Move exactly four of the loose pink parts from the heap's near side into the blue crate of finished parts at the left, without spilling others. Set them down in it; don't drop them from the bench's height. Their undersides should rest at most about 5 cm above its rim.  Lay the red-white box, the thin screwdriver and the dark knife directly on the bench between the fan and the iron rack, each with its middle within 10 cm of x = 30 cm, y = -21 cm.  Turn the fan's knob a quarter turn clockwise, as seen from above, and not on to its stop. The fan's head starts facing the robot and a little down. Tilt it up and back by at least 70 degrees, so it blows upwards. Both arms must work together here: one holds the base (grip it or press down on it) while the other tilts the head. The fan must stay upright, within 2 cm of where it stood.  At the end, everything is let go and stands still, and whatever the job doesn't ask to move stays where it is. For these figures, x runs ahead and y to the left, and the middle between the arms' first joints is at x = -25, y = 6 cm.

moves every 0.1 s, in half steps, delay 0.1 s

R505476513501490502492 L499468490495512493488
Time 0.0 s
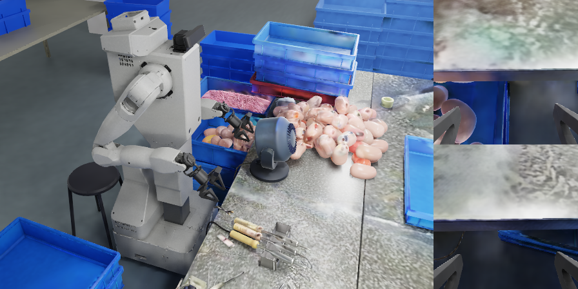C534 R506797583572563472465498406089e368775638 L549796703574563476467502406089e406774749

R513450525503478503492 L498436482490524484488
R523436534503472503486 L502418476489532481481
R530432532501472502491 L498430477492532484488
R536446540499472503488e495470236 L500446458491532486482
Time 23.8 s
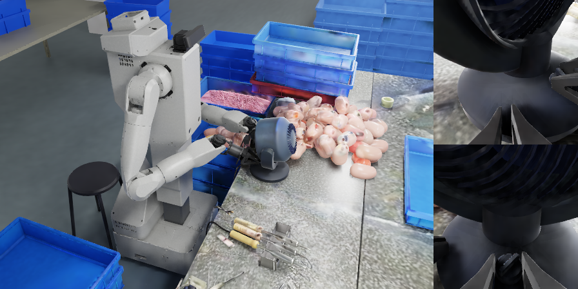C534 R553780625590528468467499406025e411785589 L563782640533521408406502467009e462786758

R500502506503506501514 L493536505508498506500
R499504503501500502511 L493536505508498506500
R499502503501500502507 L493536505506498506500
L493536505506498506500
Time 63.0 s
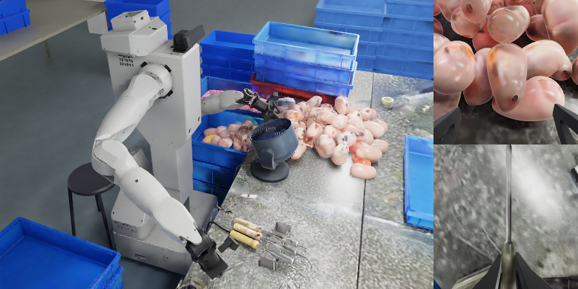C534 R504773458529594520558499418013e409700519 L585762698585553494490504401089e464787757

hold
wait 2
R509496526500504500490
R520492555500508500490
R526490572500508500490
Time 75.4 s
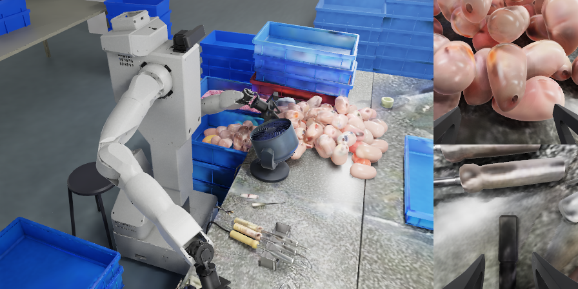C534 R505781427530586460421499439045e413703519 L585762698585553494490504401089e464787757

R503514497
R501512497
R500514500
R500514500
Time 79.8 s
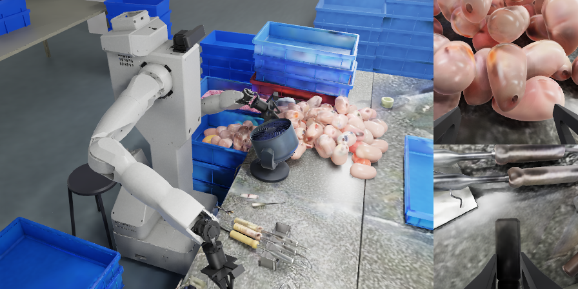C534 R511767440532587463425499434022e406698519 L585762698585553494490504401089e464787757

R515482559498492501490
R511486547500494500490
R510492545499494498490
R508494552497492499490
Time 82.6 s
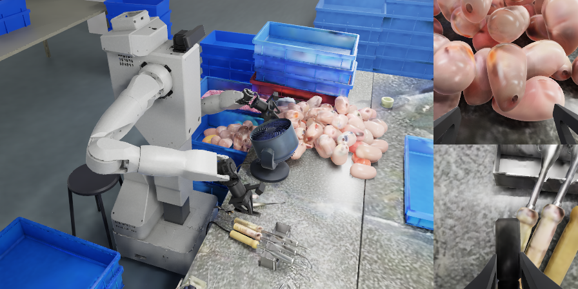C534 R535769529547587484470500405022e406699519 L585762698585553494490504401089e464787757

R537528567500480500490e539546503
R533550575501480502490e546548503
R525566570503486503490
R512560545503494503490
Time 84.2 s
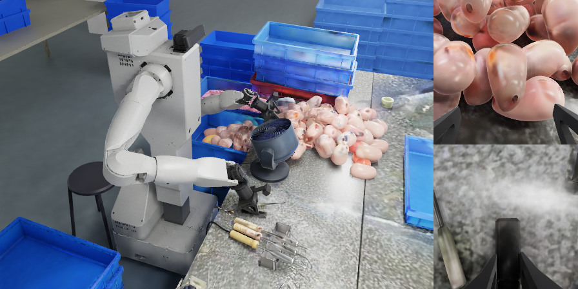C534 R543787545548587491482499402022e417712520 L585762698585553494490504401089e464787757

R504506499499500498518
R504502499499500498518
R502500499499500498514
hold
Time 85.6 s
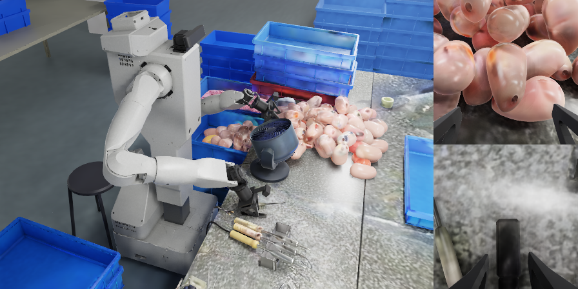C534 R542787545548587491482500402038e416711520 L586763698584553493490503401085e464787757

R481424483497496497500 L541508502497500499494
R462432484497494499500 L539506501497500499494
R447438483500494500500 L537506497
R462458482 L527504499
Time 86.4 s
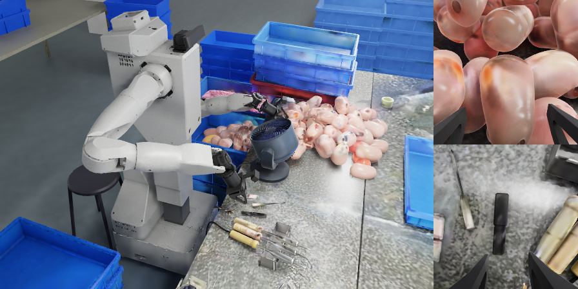C534 R529766543549587496490501401038e401697520 L597768698584553491489500401077e471786758

R483476483 L520504497
R497494499 L528508496e526492514
L522506496497500499460e524492513
L513496502499500498460
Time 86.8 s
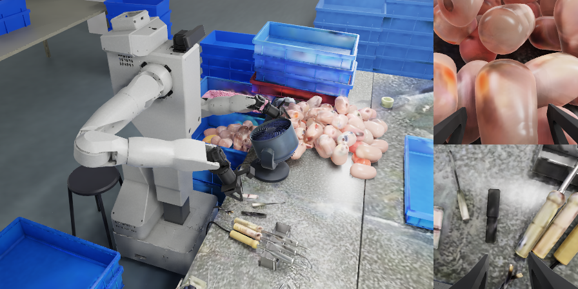C534 R526761540549587495490500401038e395693521 L601771697584554491489500401070e474785759

L505494502499500498461
L503494501499500498476
L503494501500500500476
L503494501500498500476
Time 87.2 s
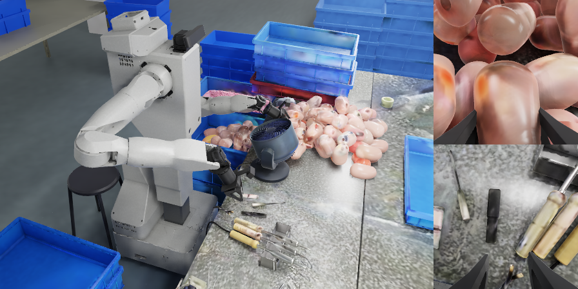C534 R526761540549587495490500401038e395693521 L601771697584554491489500401049e475785760

L498472501499498496490
L492454503500500494490
L491446503499500492490
L496464501
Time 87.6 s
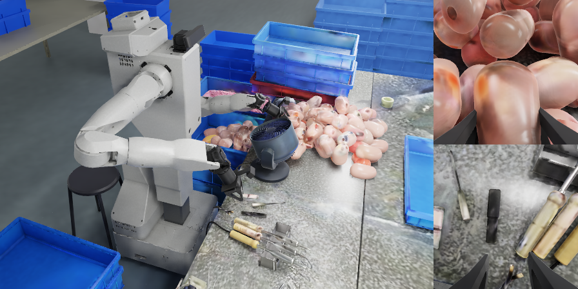C534 R526761540549587495490500401038e395693521 L600768697584553491489500401049e475784760

L496474499
L496472501
L498466501499500496490
L500470500e510496505
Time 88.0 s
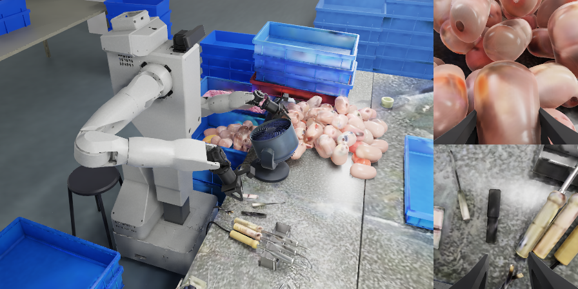C534 R526761540549587495490500400038e395693521 L599763697585552491489501401049e476785760

L498476501499498496490
L497476499
L497474499501500496490
L497476499
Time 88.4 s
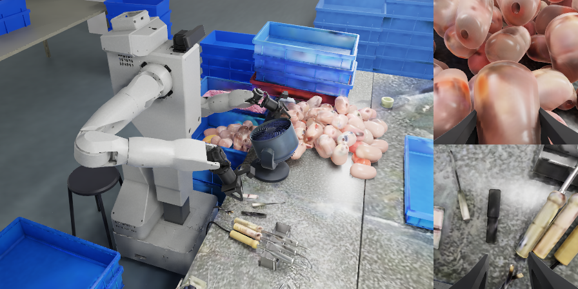C534 R526761540549587495490500400038e395693521 L598760697586551491489500401049e476785760

L500482500
L503488501
L503490501
L503492501
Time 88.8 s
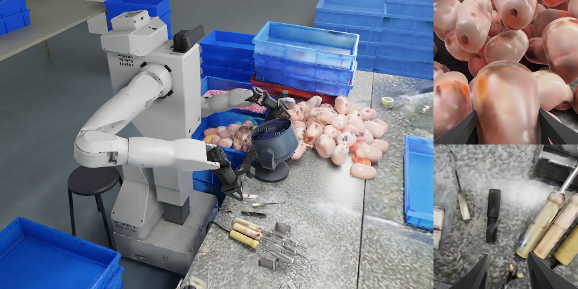C534 R526761540549587495490500400038e395693521 L598758697586550490489500401049e477785759

L503492501
L501492502
L500496500
hold
hold
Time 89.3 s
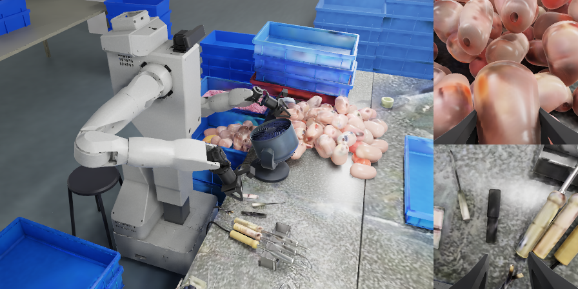C534 R526761540549587495490500400038e395693521 L598757697586549491489500401049e477785760

hold
L475504513500502500490
L449506529500504500490
L431514540501506502490
L421536539503506508490
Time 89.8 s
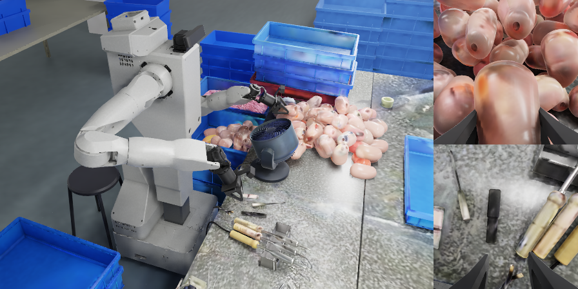C534 R526761540549587495490500400038e395693521 L596753699588546489488499401049e475784762

L423534534500506506490
L424526536501506504490e420462580
L424526538504506505490e421452588
L422526538505508507490
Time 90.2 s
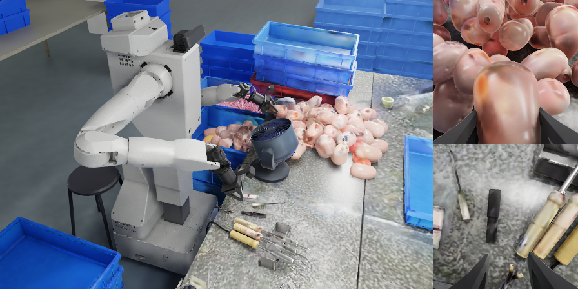C534 R526761540549587495490500400038e395693521 L581757707587548486485499401049e459779775

L424526538502508506490
L422528537502506506490
L419528540502506506490e406422576
L415526541502506506490e401410578
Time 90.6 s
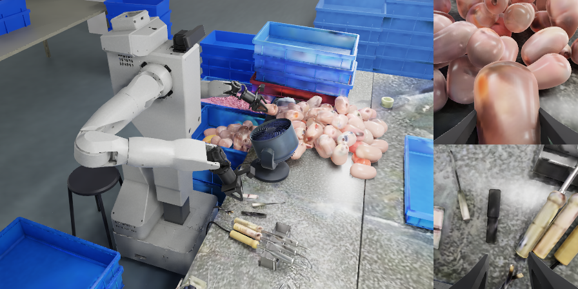C534 R526761540549587495490500400038e395693521 L569758714585549483481499402049e445770788

L411528542503508508490e394400576
L406530546503508508490e381394566
L401538548503508509490e367390550
L396546554503508509490e353388534
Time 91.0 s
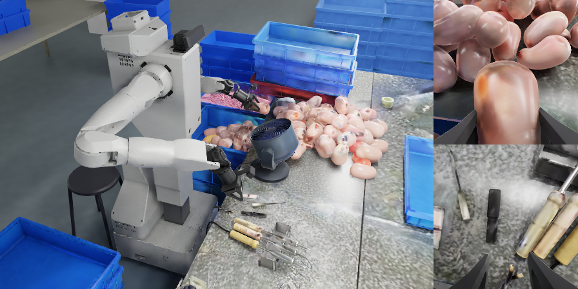C534 R526761540549587495490500400038e395693521 L560760719584550481479499402049e432759796

L396560554504510511490e348394514
L398570558505510513490e328418470
L402586559506508517490e322450424
L410596558505504520490e330480387
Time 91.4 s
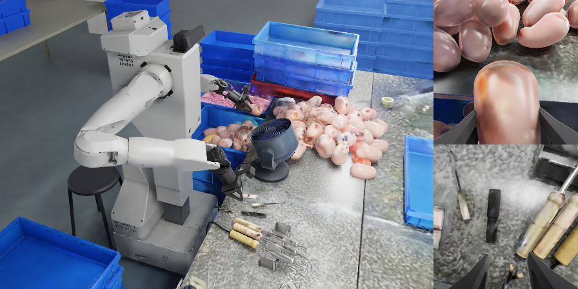C534 R526761540549587495490500400038e395693521 L551764724583552478474500404049e419750799

L425604552506504521490e363496384
L437610548506502523490e393502396
L446616545506502523490e426500423
L454614538504500524490e453496453
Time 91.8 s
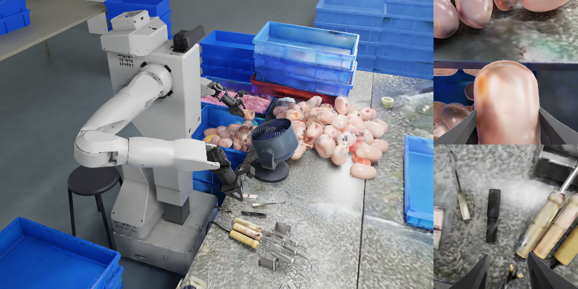C534 R526761540549587495490500400038e395693521 L541779731577560476469501405049e399749785

L466596529505500520490
L475578520504502516490
L476576517503506514490e494500494
L473580520504504516490e493504486
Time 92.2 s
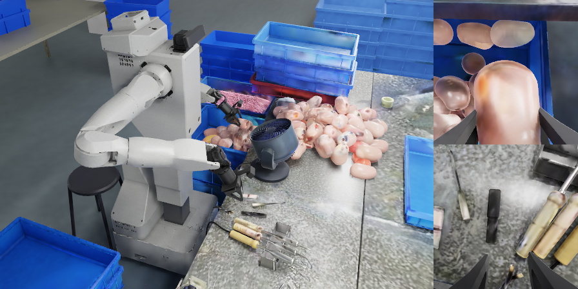C534 R526761540549587495490500400038e395693521 L536796736569569477469500405049e395750779

L475580520504502516490
L476578517503502514490
L481576511502504512490e503512490
L485574512504502511490e505518483
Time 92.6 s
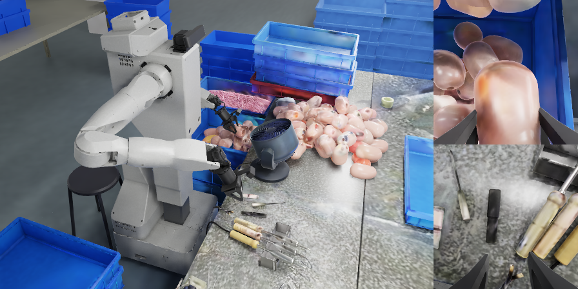C534 R526761540549587495490500400038e395693521 L531812740561576478467500406049e394750778

L490568508503500509490
L489558500501500508490
L490548501500500506490e502516482
L496526501e496514478
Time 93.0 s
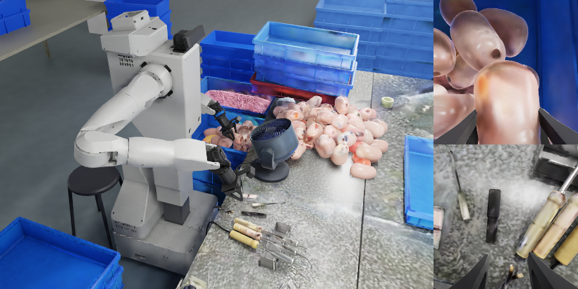C534 R526761540549587495490500400038e395693521 L529824742556580479466500406049e396753777

L498520501
L495522498499500503490
L491526499
L491526499e497512480
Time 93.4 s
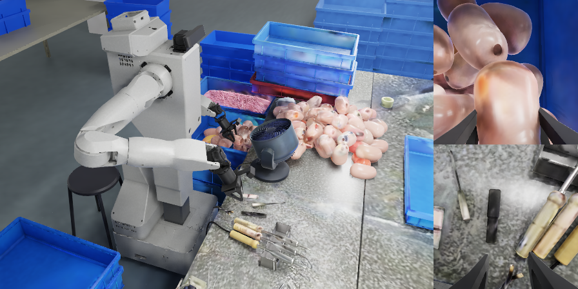C534 R526761540549587495490500400038e395693521 L529827742557580480466500406049e396755774

L489530500500500506490e495514474
L489532498498498507490
L487534498498498507490
L487536500500500506490
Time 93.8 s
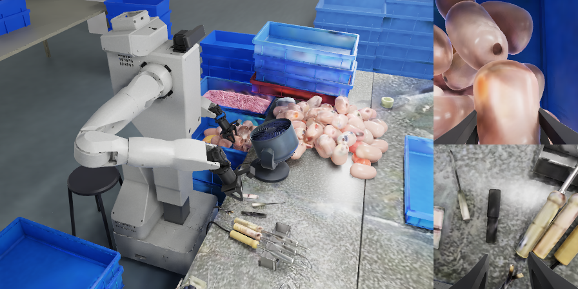C534 R526761540549587495490500400038e395693521 L530829742557580480466501406049e396757771

L487530500500500506490
L489522500500500506490e498508484
L491514499e496508484
L495510498
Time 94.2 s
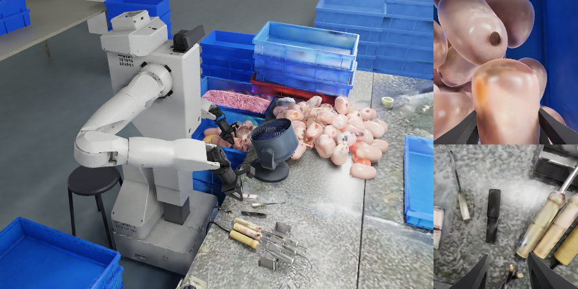C534 R526761540549587495490500400038e395693521 L529832742555581480465501406049e396758770

L493510498
L493508498
L497502497
hold
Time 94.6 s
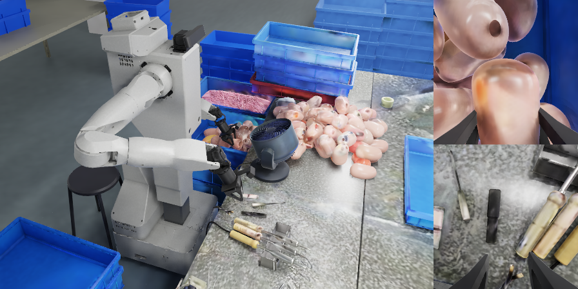C534 R526761540549587495490500400038e395693521 L528834743554582481466500406049e396758769

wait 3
L497506499
L500512500
L501514502
L500514500
L502514499e498512475
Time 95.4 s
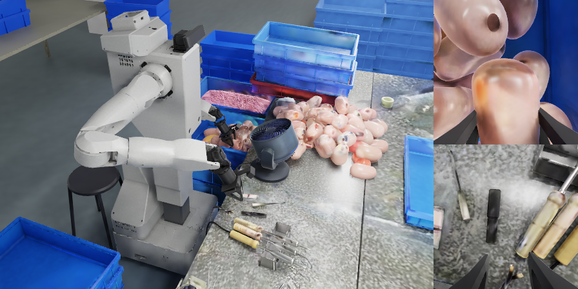C534 R526761540549587495490500400038e395693521 L527836743553582481466500406049e396758769

L502514499e498514471
L503514501
L503514503
L504512505
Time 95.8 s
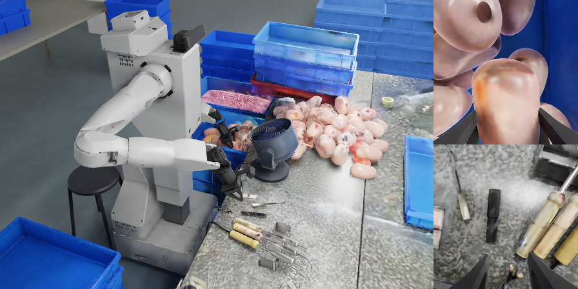C534 R526761540549587495490500400038e395693521 L527839742553582480466499406049e395760765

L503514503
L503514501e500512477
L503512501e499514473
L504514501
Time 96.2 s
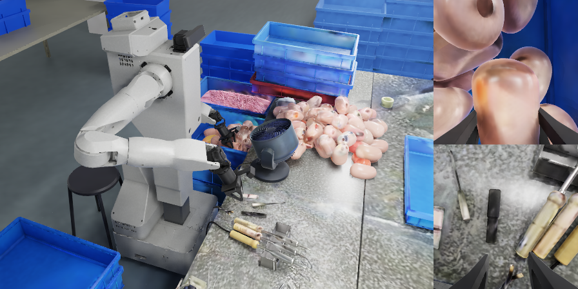C534 R526761540549587495490500400038e395693521 L528840742554582480465500406049e396761764

L503518501
L500500500
L500500500
L498504501
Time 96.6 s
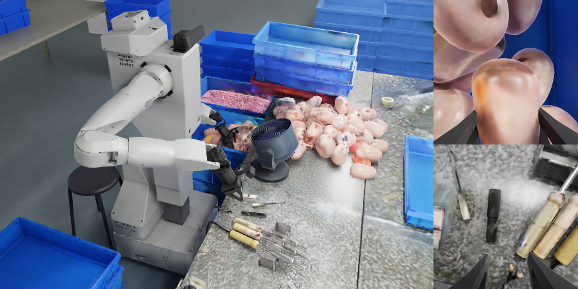C534 R526761540549587495490500400038e395693521 L528841742554582480466500406049e396762761

L498504501
L498504501
L498504501500500500522
L498504501500500500522
